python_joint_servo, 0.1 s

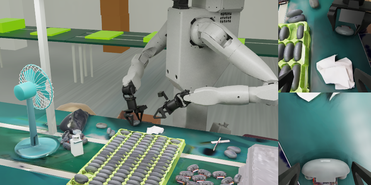R joints -26 -42 67 108 25 -26 70, 352 -41 20, -14 27 -95, 87 49 1, 77. L joints -44 40 -11 -137 9 30 10, 277 126 132, 59 -52 -62, -69 -72 -6, 89. Camera 964 1699 890, -32 -88 -34, -94 34 0
right.servo_j([-0.462, -0.730, 1.162, 1.883, 0.443, -0.452, 1.230])
right.gripper.move(0.077)
left.servo_j([-0.764, 0.695, -0.198, -2.387, 0.150, 0.529, 0.168])
left.gripper.move(0.089)

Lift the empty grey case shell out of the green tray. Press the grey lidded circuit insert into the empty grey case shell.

right.gripper.move(0.078)
left.servo_j([-0.760, 0.694, -0.199, -2.388, 0.150, 0.531, 0.168])
